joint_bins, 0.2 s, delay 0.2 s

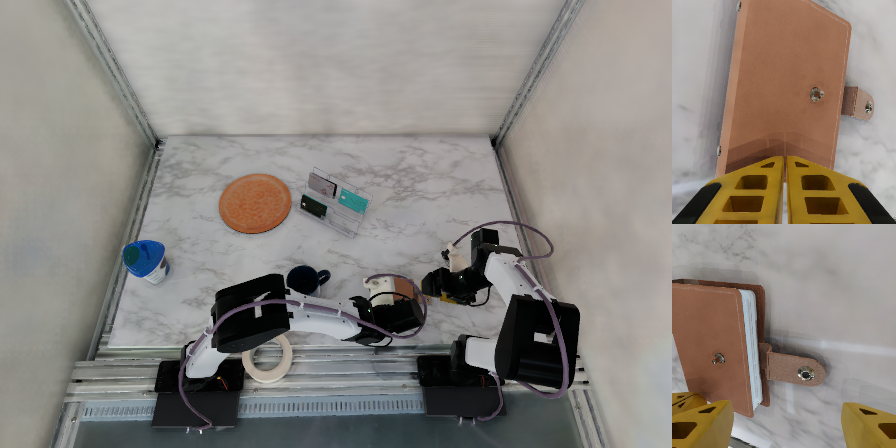R joints -10 74 35 -52 -27 -6, 180 -263 49, 6 44 -90, -9 -89 -44, 54. L joints -80 119 74 -12 -23 -83, 145 -166 33, 46 -43 -78, 4 -87 50, 0. Camera -160 16 970, 51 -3 -86, -2 -100 2

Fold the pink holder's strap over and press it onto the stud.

131 130 124 135 128 131 150 128 128 128 128 128 128 0
